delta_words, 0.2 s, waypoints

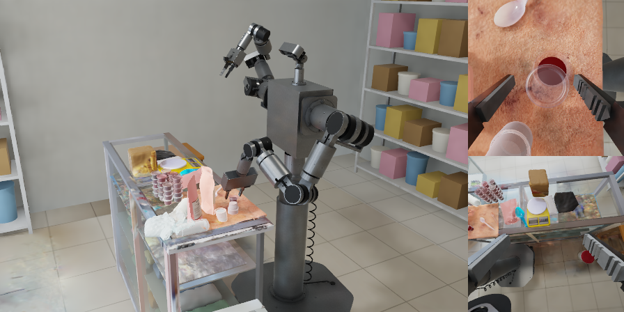R -53 394 2379, -54 82 -22, -34 3 94, 78. L -3 828 1759, -23 88 41, 88 1 47, 62. Camera 877, 0 34 94, 100 0 0

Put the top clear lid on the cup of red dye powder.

R tipaway 0 L right 3 down 4 cw 2 tipright 1 close 1
